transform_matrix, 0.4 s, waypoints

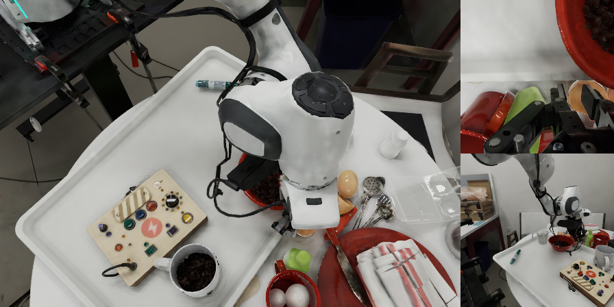R 774 -23 44, 17 -10 -98, 6 99 -9, 22. Camera 782 -222 659, -31 34 -89, 75 66 -1
matrix: -0.984 0.056 0.171 0.774 0.039 0.994 -0.102 -0.023 -0.176 -0.094 -0.980 0.044; gripper: 0.022

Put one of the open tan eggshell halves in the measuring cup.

matrix: -0.979 0.050 0.195 0.784 0.032 0.995 -0.092 -0.024 -0.199 -0.084 -0.976 0.038
